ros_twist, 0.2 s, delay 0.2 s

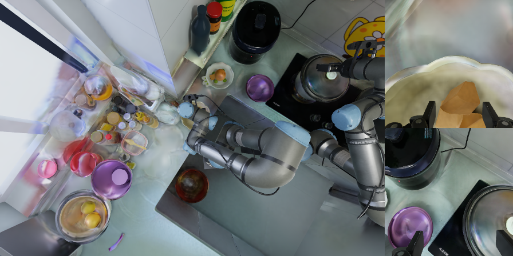R 378 -272 428, 48 0 -88, 0 -100 0, 88. L 292 308 49, 16 -22 -96, -1 -98 22, 60. Camera 79 353 1202, 10 -1 -100, -9 -100 0

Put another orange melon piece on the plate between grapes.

right_twist: {linear: {x: 0.000, y: 0.000, z: 0.000}, angular: {x: 0.00, y: 0.00, z: 0.00}}
right_gripper: {position: 0.088}
left_twist: {linear: {x: 0.000, y: 0.003, z: 0.005}, angular: {x: 0.00, y: 0.00, z: 0.00}}
left_gripper: {position: 0.059}
